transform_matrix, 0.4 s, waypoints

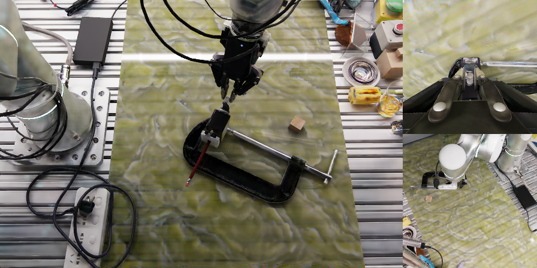R 425 35 101, -13 -27 -95, 90 -43 0, 11. Camera 358 -358 835, 0 37 -93, 100 0 0
matrix: 0.411 0.902 -0.130 0.425 0.861 -0.431 -0.270 0.035 -0.300 -0.001 -0.954 0.101; gripper: 0.011

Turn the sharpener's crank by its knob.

matrix: 0.408 0.903 -0.133 0.400 0.861 -0.429 -0.274 0.044 -0.305 -0.003 -0.952 0.091; gripper: 0.000
